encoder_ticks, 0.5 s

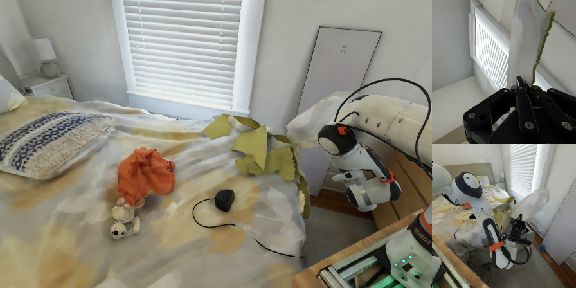R joints 8 91 -29 -112 -145 40 93, 527 -242 169, 78 3 63, 48 -68 -56, 6. Camera -68 646 712, 75 -35 -56, -40 -91 4
2141,3082,1717,777,399,2499,3108,6

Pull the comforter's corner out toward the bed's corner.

2137,3083,1716,774,394,2495,3103,0
